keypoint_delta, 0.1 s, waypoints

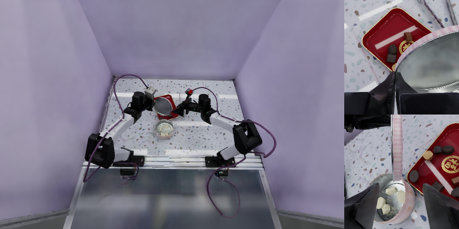R 53 772 485, -92 20 33, 39 43 81, 61. L -104 783 533, 44 47 76, 87 -4 -48, 3. Camera 959, 3 87 49, 100 -3 0

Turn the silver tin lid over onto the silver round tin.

R500499500503504502499500494 L501499501497495504505495500
